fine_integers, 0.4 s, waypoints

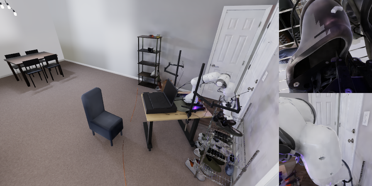R 308 -395 -121, 18 -4 -98, 79 60 12, 7. Camera -1028 -1585 1211, 9 85 -52, 99 -11 0
30839,-39466,-12134,13350,26429,732,743

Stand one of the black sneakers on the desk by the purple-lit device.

30715,-39783,-5586,13341,26429,736,0
